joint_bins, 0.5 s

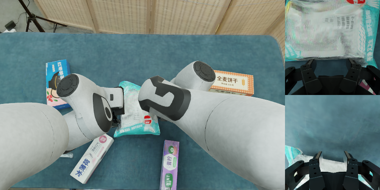R joints 11 20 4 -134 37 151 12, 486 -90 57, -4 31 -95, -97 -25 -4, 44. L joints -14 19 -7 -139 -46 162 63, 470 66 51, 6 -30 -95, -100 -9 -3, 63. Camera 240 -29 852, 36 0 -93, 2 -100 1

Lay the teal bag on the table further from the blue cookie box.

126 123 128 127 126 124 129 133 130 123 128 127 133 123 125 188
